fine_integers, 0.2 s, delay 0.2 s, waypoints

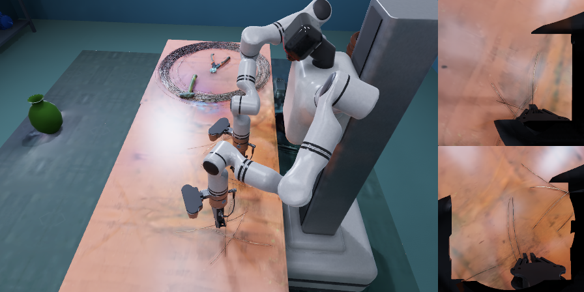R 226 78 39, 0 -1 -100, -51 -86 1, 12. L 286 314 40, 0 0 -100, 37 -93 0, 1. Camera 244 816 930, 6 -70 -71, -100 -8 0
22604,7823,3943,30187,-8339,-26,1171,28574,31365,4014,-30838,-5958,-33,127

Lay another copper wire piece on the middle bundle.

24901,3259,4462,29163,-11531,-25,1191,27764,24877,4532,-31291,-2604,-19,0
